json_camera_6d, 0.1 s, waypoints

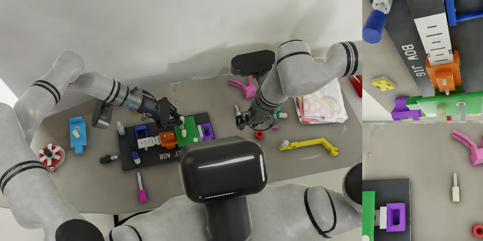R 180 12 832, -4 32 95, 97 -19 11, 29. L -8 -2 864, 76 33 56, 3 -88 48, 11. Camera 870, 0 -48 -88
{"right": {"position": [0.180, 0.012, 0.832], "rotation": [-0.219, -0.927, 0.304, 0.975, -0.195, 0.110], "gripper": 0.029}, "left": {"position": [-0.008, -0.002, 0.864], "rotation": [-0.646, 0.349, 0.679, 0.028, -0.878, 0.478], "gripper": 0.011}}

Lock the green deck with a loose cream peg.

{"right": {"position": [0.180, 0.011, 0.832], "rotation": [-0.208, -0.929, 0.305, 0.977, -0.185, 0.105], "gripper": 0.028}, "left": {"position": [-0.008, -0.001, 0.865], "rotation": [-0.640, 0.365, 0.676, 0.015, -0.873, 0.487], "gripper": 0.000}}
